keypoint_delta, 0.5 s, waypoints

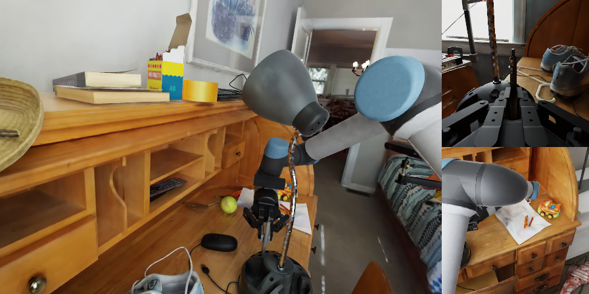R 147 359 530, -16 18 -97, -99 -1 16, 9. Camera 645, 2 26 97, 100 -10 0

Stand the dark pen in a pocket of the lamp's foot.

R501511499490499502508499499
